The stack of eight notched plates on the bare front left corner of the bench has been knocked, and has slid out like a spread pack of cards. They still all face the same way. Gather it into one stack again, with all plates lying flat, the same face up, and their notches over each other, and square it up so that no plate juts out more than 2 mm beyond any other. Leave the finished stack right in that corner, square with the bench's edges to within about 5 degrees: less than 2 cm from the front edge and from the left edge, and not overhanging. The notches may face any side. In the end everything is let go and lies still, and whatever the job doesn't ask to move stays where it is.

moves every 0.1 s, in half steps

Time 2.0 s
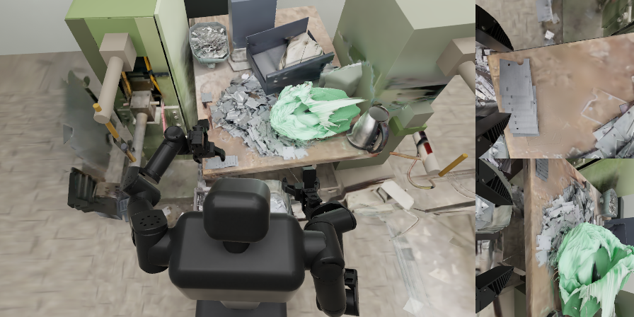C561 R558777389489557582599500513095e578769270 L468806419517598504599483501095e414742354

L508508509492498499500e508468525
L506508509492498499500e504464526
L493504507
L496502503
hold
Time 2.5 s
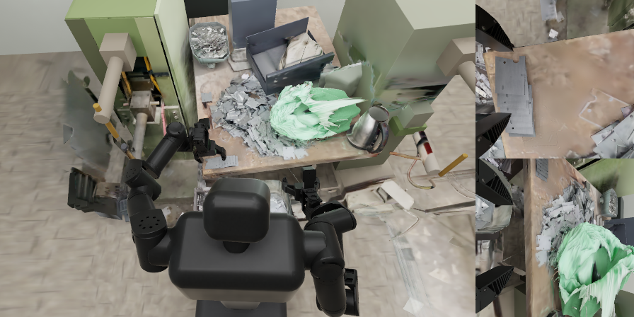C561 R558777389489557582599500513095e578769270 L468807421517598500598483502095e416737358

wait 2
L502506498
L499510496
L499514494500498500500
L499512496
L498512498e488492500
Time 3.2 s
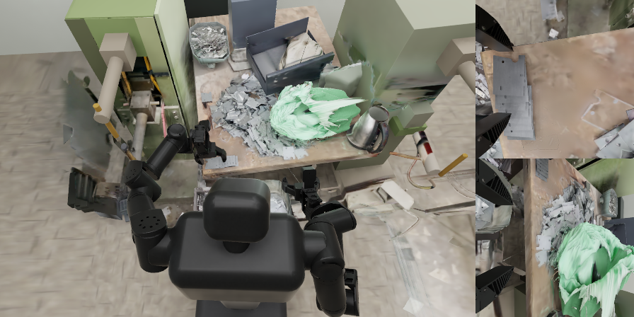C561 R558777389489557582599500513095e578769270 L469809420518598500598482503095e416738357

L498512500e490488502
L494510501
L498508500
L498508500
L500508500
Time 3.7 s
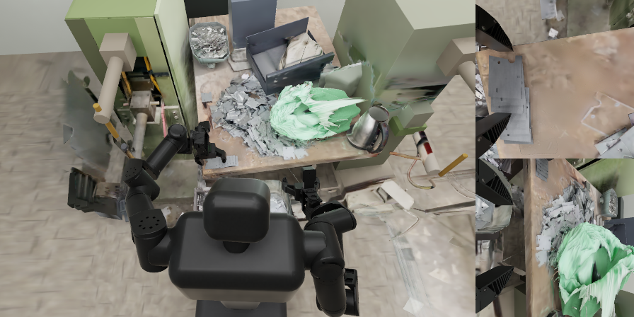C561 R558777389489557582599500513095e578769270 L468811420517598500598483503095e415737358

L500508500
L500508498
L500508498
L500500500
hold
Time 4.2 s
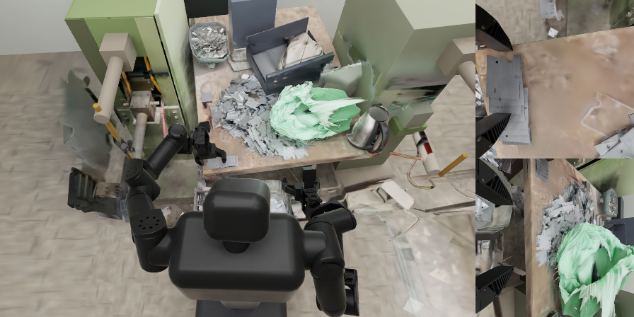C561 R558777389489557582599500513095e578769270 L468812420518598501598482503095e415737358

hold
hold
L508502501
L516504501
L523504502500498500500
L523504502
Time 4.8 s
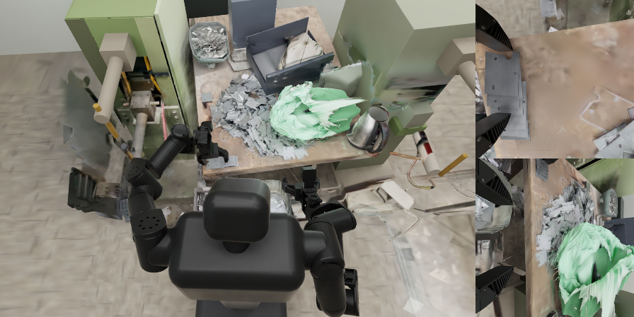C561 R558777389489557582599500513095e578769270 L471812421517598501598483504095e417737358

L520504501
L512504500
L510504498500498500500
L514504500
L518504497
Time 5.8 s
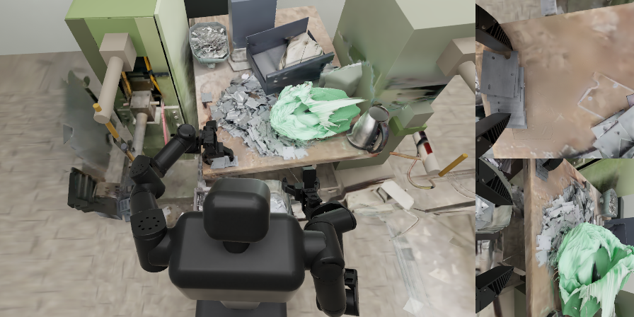C561 R558777389489557582599500513095e578769270 L477812422517599502598483505095e420736360

L502502498
L502502498
L502502498
L502502498
L502502498
L510502500
L519502503498498498500
L531502503500496500500
L537504504
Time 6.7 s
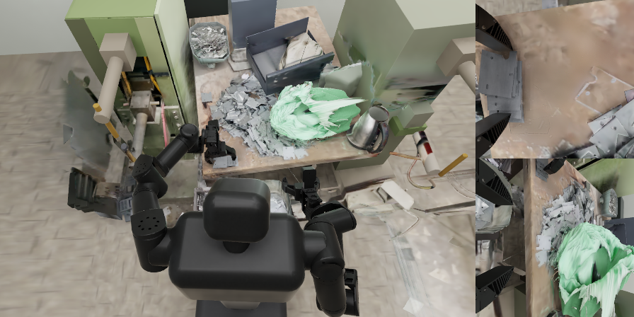C561 R558777389489557582599500513095e578769270 L480812423517599502598483508095e423736361

L541502502500498500500
L539502502498496498500
L524502500
L520504499498498502500
L520506501499498504500
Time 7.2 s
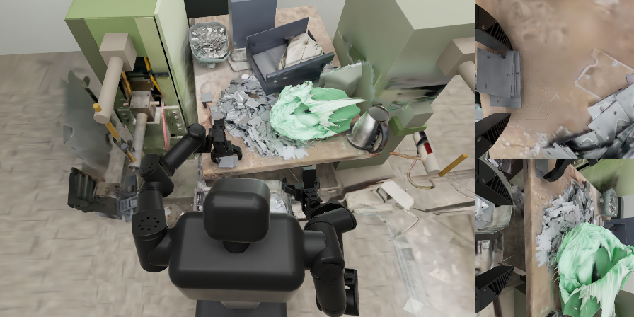C561 R558777389489557582599500513095e578769270 L487812424516599502598484511095e428736362

L522504500501498504500
L518504499e511488508
L512504496498500502500e505486507
L508508497498502511500
L510510498499500516500
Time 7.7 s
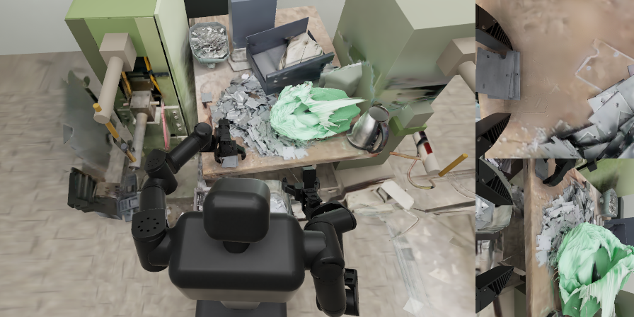C561 R558777389489557582599500513095e578769270 L490813424510599501599490512095e433734364

L512508498500500510500
L508506497497500509500
L504508497498500512500
L504506497500502510500e520484509
L504504497e507488507
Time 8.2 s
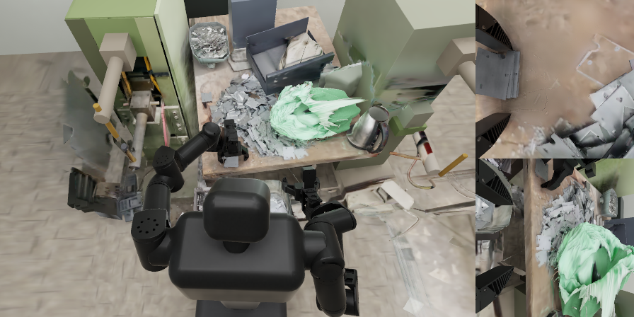C561 R558777389489557582599500513095e578769270 L491814424502600501599498512095e438732366

hold
hold
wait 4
L496494499
L491486497498500502500
L494472499498486502500
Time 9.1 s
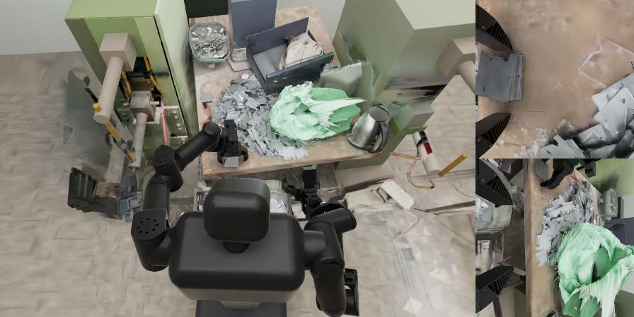C561 R558777389489557582599500513095e578769270 L490813424500600500599500513095e438732366

L501460504500472502500
L526470498502468500491e482492501
L541484493502472498491e499488504
L536490494502480502492
L518494499500490502500
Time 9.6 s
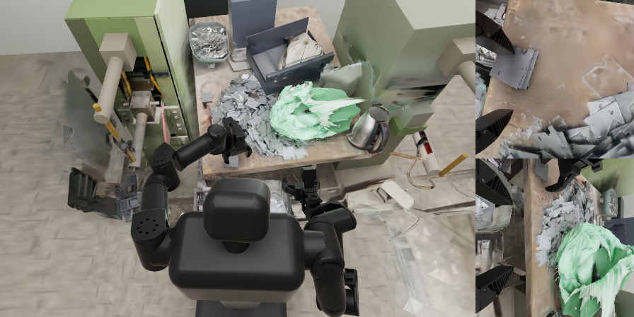C561 R558777389489557582599500513095e578769270 L496808423500600500593500536087e436731366

L508496499500456500500
L498498500500412500500e491516491
L503500493500398498500e505518493
L503498493500394500500
L505500491500392498500
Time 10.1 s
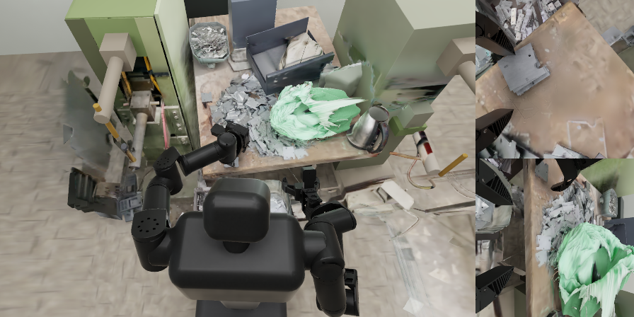C561 R558777389489557582599500513095e578769270 L496807424499600501542500591086e439735364

L509498492500390498500
L507508495498420498500
L506516497498450498500e543492501
L496520501498476498500e519486505
L496510503498494500500
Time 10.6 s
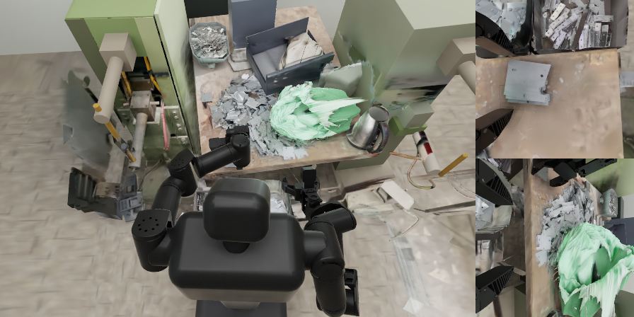C561 R558777389489557582599500513095e578769270 L497810423501600499491501600086e450736363

L498510502
L500506502500500500491
L502502502502500500491
L500496502502500500486
L500494500502500500490e495488507
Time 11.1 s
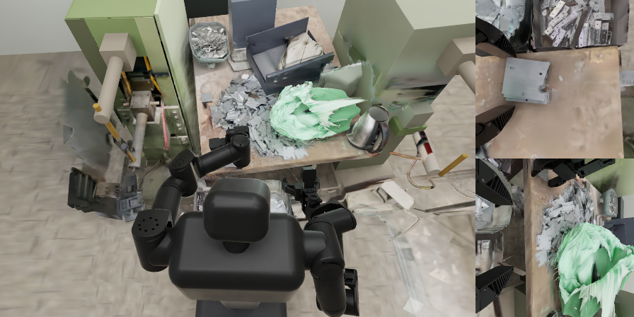C561 R558777389489557582599500513095e578769270 L497811423500600500491500600076e451736363

L500494500500500500487e495488507
L498494502500502502490
L498496502500500500486
L498496502500500500490
L498498502500500500485
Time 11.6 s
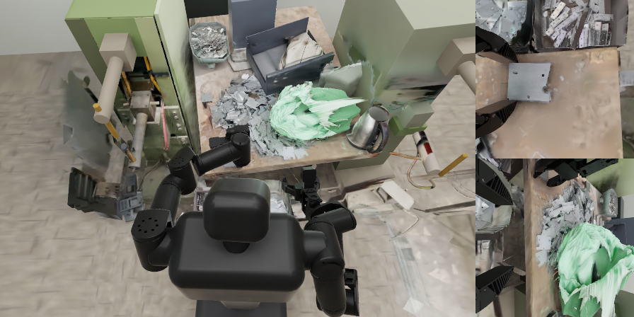C561 R558777389489557582599500513095e578769270 L497810424500600500491500600061e450734364

L496500503500500500488
L496500501500500500489
L496500499500500500491
L496500499500500500491
L498502500500498502491
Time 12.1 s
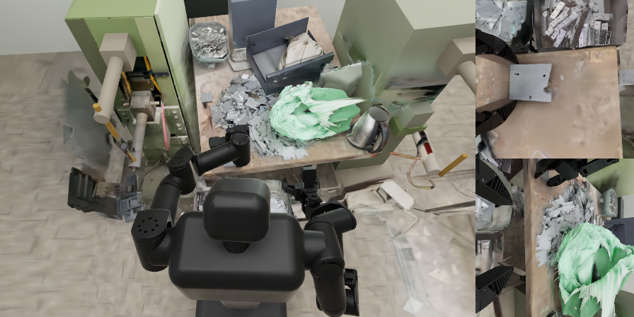C561 R558777389489557582599500513095e578769270 L497809424501600500492500600058e450734364

hold
hold
hold
hold
L494500499500500500514
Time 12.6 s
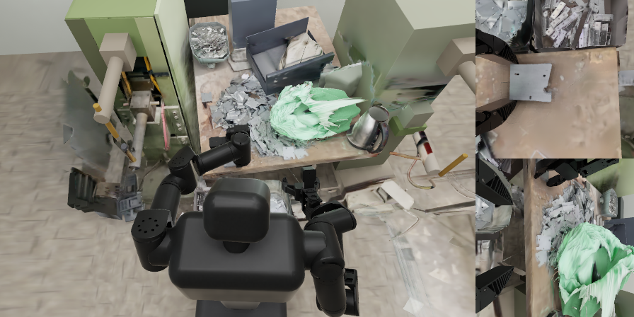C561 R558777389489557582599500513095e578769270 L497809424500600500491500600058e450734364

L492500499500500500512
L471502497500500500517
L454502493500500500511
L444502493498500500507
L454500493
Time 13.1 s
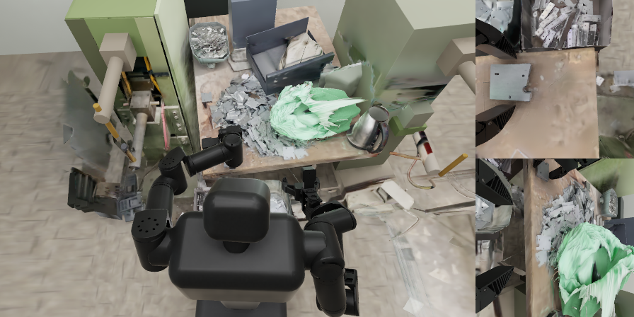C561 R558777389489557582599500513095e578769270 L488810423500600500491500600076e441735364

L463500494
L473500494
L479500495
L481500497
L484502499
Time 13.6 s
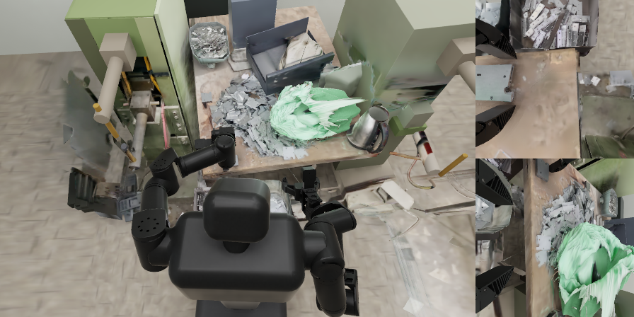C561 R558777389489557582599500513095e578769270 L481811422499600500491500600076e434736363

L486502500
L488500500
L494498501502500498494
L500498502502500498494
L500496502500500500490
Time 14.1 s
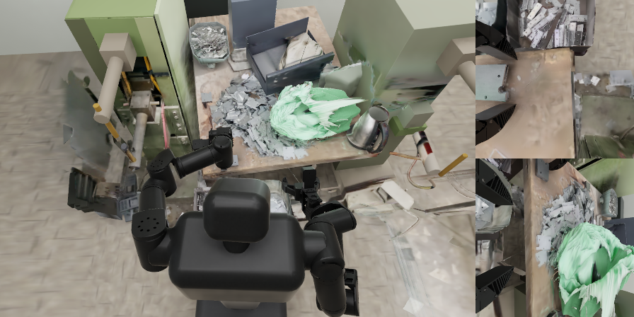C561 R558777389489557582599500513095e578769270 L479811422500600500491500600072e432736363

L498494502500500500492
L498494502500500500487
L498496502500500500490
L498496502500500500485
L498498500500500500488
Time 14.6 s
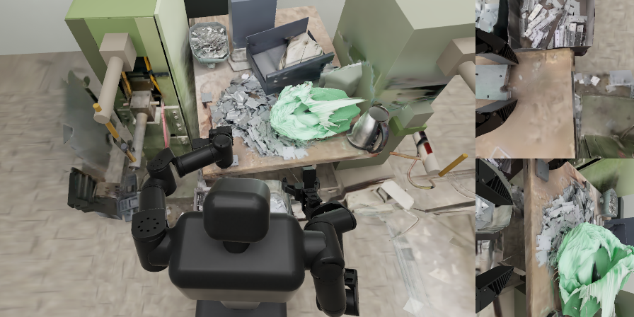C561 R558777389489557582599500513095e578769270 L479810422500600500491500600059e432735363

L498498500500500500489
L498500500500500500491
L498500500500500500491
L498500500500500500491
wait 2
L500498500500500500514
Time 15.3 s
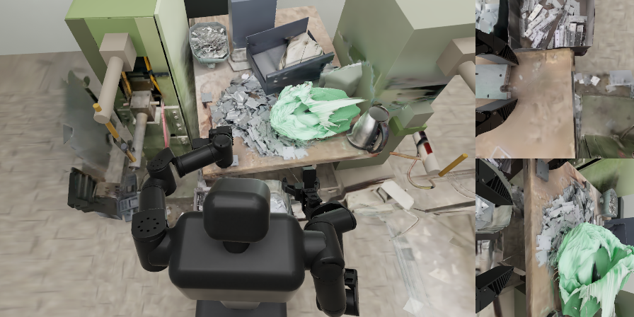C561 R558777389489557582599500513095e578769270 L479809422500600500491500600058e432735363

L502498502500500500513
L516490501500510500525
L533484503500520500519
L539486506500530500516
L535492504500532500509
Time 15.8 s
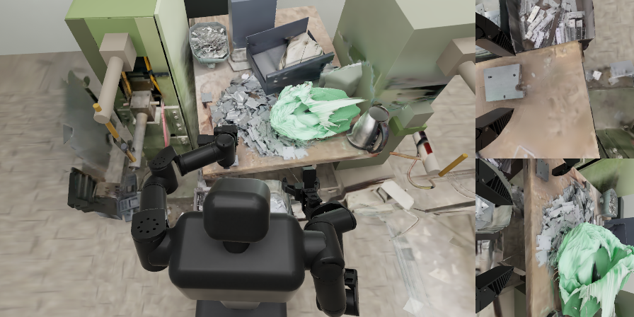C561 R558777389489557582599500513095e578769270 L485808422500600500508500600085e433733364

L521496503500520500500
L510498500500554500500
L502498502500592500500
L490496502502604502500
L492494503502606500500
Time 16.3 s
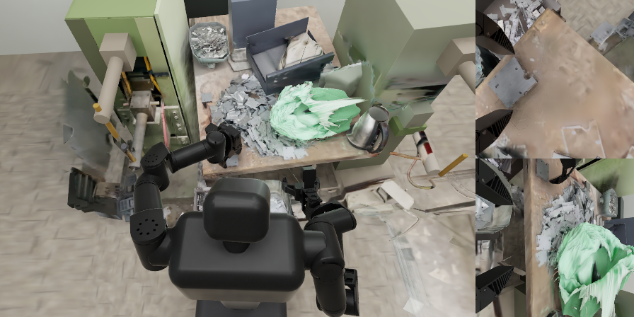C561 R558777389489557582599500513095e578769270 L488808422501600500569500572088e427729365

L493496505500606502500
L491496508500608502500
L493504507502586502500
L493512505500562502500
L491508506500526502500
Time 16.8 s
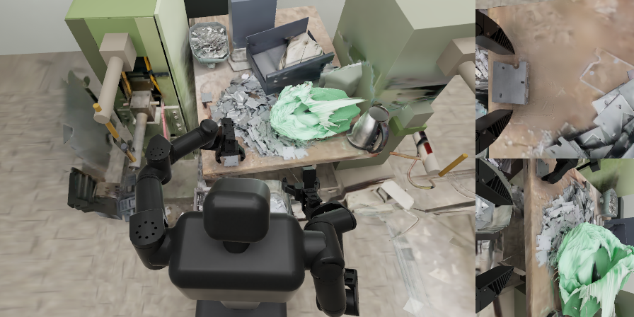C561 R558777389489557582599500513095e578769270 L488809422500600500599500510088e431723368

L497506505
L499510504
L498514502
L500510498
L500504500500500500490
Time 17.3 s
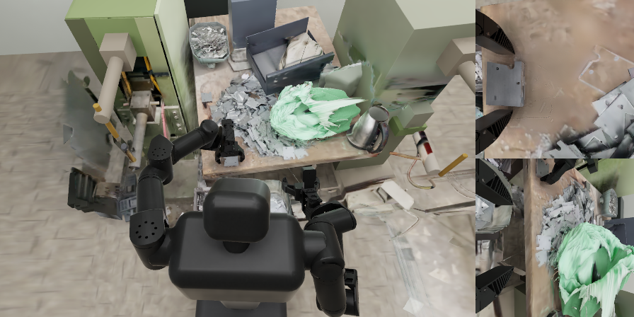C561 R558777389489557582599500513095e578769270 L487812423500600500600500509087e432723368

L500500500500500500490
L500496500500500502483
L500492500500500502487
L502494500500500500484
L500496500500500500488
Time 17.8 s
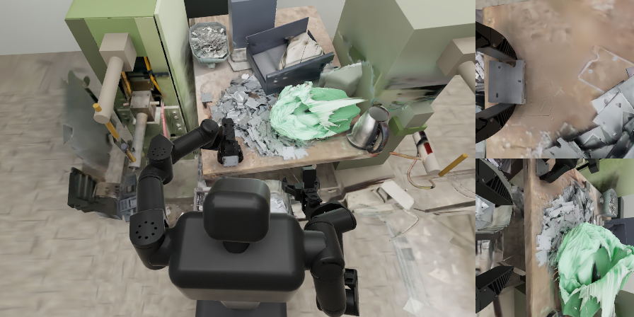C561 R558777389489557582599500513095e578769270 L488811423500600500600500509070e432723368

L498498500500500500489
L498500500500500500491
L498500500500500500491
L498500500500500500491
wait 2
L494500499
L491500497500500502490
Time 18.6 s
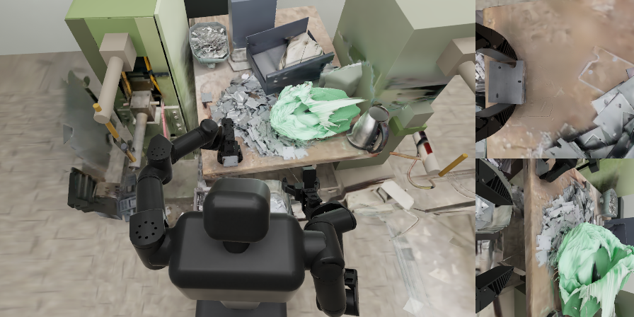C561 R558777389489557582599500513095e578769270 L487810423500600500600500509069e432723368

L479500495500498502490
L470500493500496502490
L458500491
L456500489500496502490
L451500488
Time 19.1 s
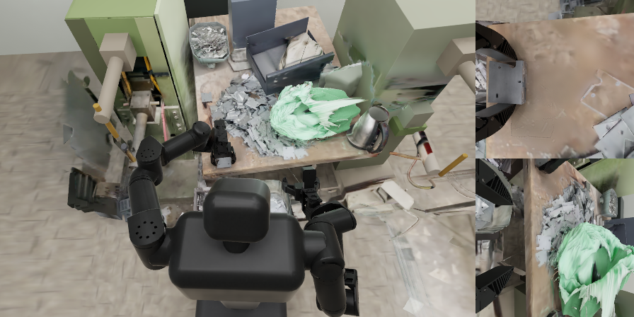C561 R558777389489557582599500513095e578769270 L478810420499600500599501512069e423723366

L453500487500496500490
L470500493
L477502496500498500490
L477500494500498502490
L475500494
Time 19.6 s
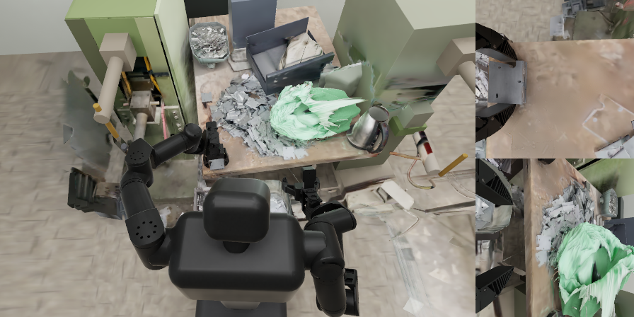C561 R558777389489557582599500513095e578769270 L471810418499600500599501514068e415722364

L483500495500498500490
L485502496
L486500498
L486500498
L485500496
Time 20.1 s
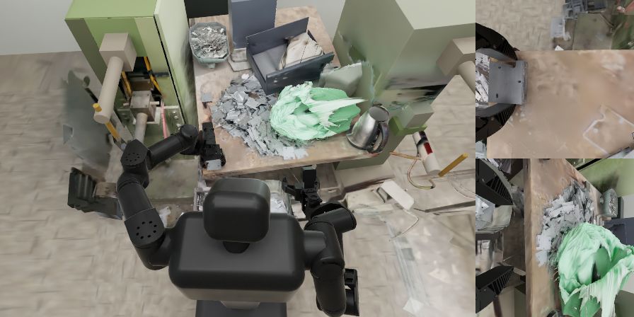C561 R558777389489557582599500513095e578769270 L467810417500600500599500515068e412722362

L489500498
L491500497
L494500499
hold
Le501488504
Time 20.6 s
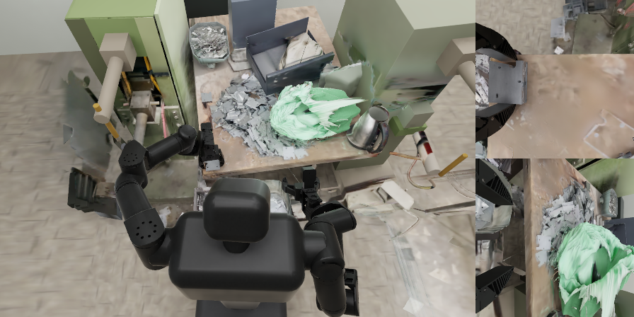C561 R558777389489557582599500513095e578769270 L466810417500600500599500515068e411722362

Le501488504
hold
hold
hold
L500500502500498500514
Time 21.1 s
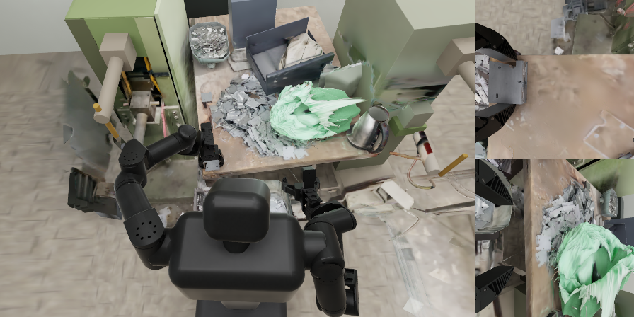C561 R558777389489557582599500513095e578769270 L465810417499600500599501515069e411721362

L500500500500498500506
hold
L504498501
L502498502
hold
L502488500500496498506
L500478500500492498506
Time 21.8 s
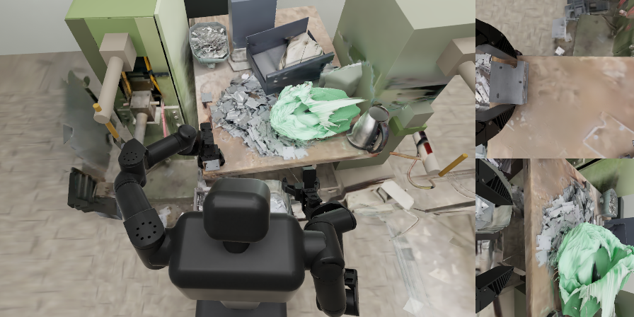C561 R558777389489557582599500513095e578769270 L465809417500600500598500518076e410721362

L498476502502478500500
L501480504502468500500
L504490497500432498500
L504498497500400498500
L503502491498386498500
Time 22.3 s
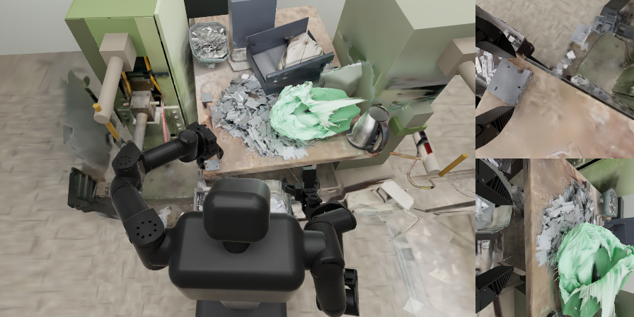C561 R558777389489557582599500513095e578769270 L465806418500600501581500559080e406722359

L504502489498378498500e521554491
L507500491498372498500e544558499
L510502488499366496500e564556508
L508506489499394496500e560542509
L508514489498422498500e552532506
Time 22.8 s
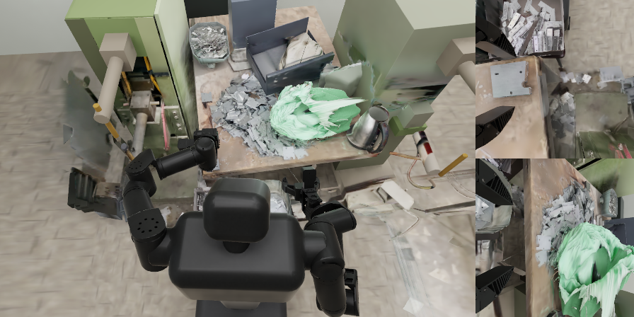C561 R558777389489557582599500513095e578769270 L465807417500600500493500600080e415733360

L507518493498468498493
L502514500498494498493
L498514500498498500494
L500512500
L502508500500500500494
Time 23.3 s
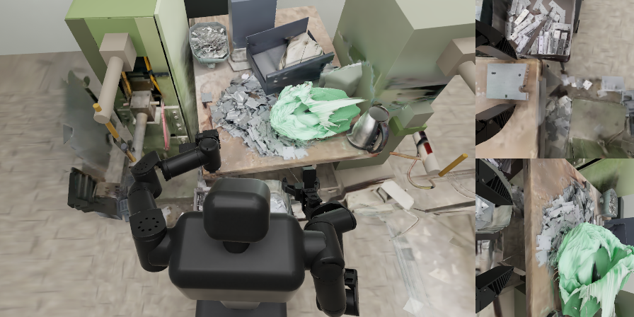C561 R558777389489557582599500513095e578769270 L465810417500600499485501599073e419735360

L500506500500500500495
L500502500500500500491
L500498500500500500494
L502496500500500500492
L502496498500500498494
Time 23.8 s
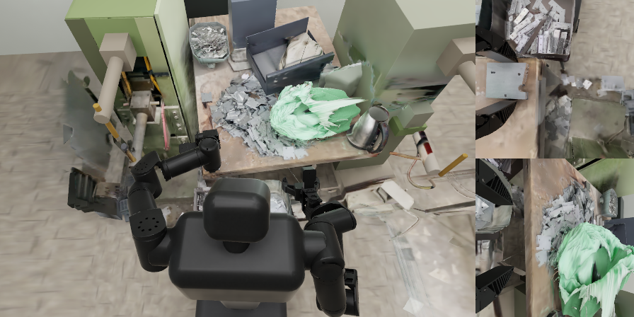C561 R558777389489557582599500513095e578769270 L465810417500600499485501599063e419735360

L500498498500500498494
L500498500
L502500500500500500488
L500500500500500500489
L500500498500500500491
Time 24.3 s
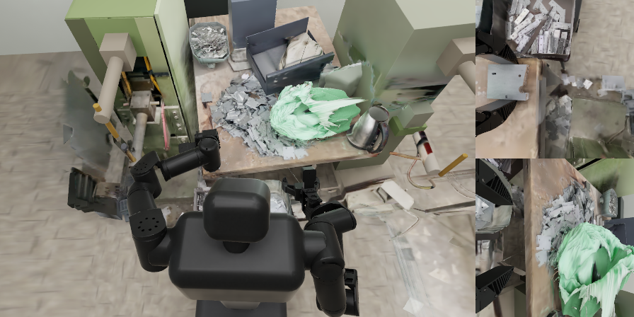C561 R558777389489557582599500513095e578769270 L465809417500600500485500599057e418735360

L500500498500500500491
L502500498500500500491
hold
L500500500
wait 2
L500500500500500500514
L500500500500500500507
L500500500500500500505
hold
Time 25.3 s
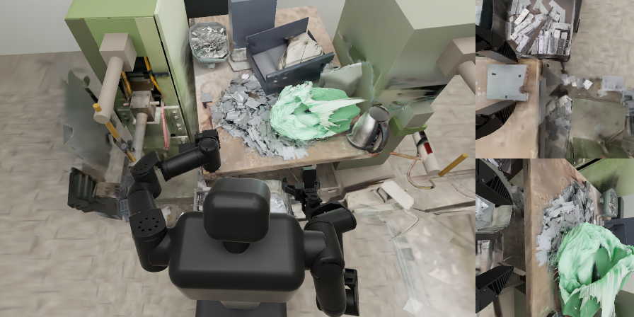C561 R558777389489557582599500513095e578769270 L465809417500600500485500599064e418735360

hold
hold
L500490500500500500512
L500482500500500500512
L500466500502500500523
L499454496502500502518
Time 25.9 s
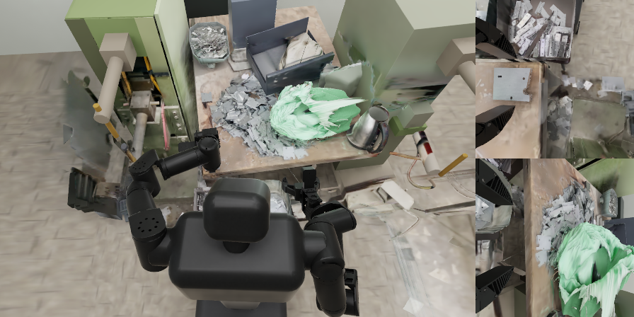C561 R558777389489557582599500513095e578769270 L466806416500600499485501599077e418734360

L501446482502500502516
L505444467502500500509
L502468477
L501490496
hold
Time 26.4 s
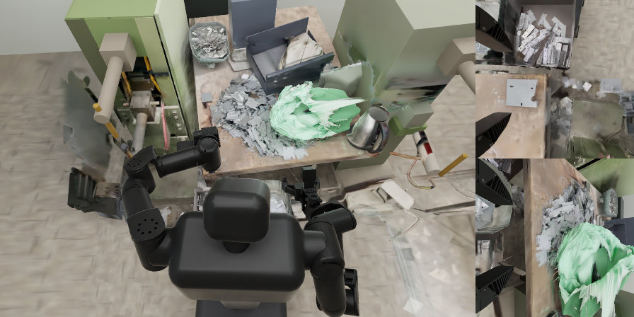C561 R558777389489557582599500513095e578769270 L466797411500600500485500599094e414729361

hold
hold
hold
hold
hold
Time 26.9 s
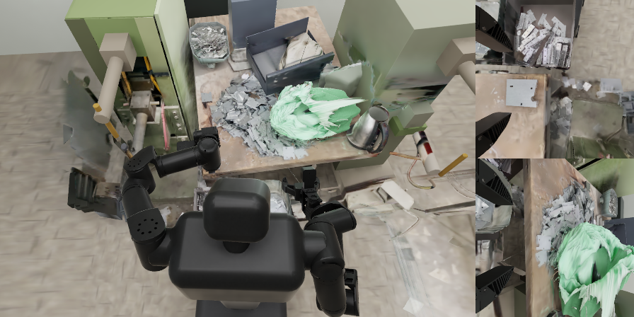C561 R558777389489557582599500513095e578769270 L466797411500600500485500599094e414729361

hold
hold
hold
hold
hold
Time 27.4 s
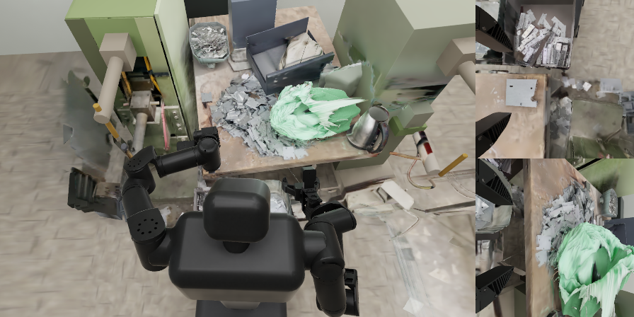C561 R558777389489557582599500513095e578769270 L466797411500600500485500599094e414729361

done
